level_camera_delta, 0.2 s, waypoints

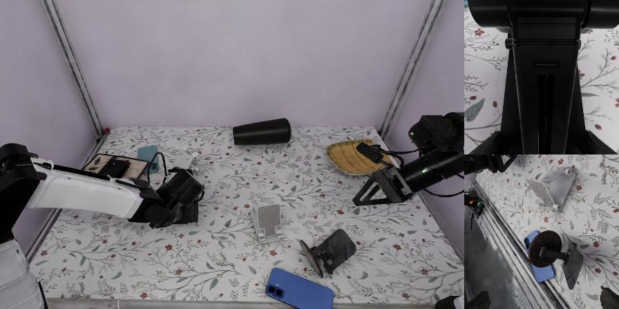R 282 467 392, -73 69 1, 59 62 52, 94. L -156 616 493, -1 75 66, 100 1 1, 71. Camera 668, -1 65 76, 100 1 0

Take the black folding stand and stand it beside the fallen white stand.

R521529484482510491501 L492508504506487500459
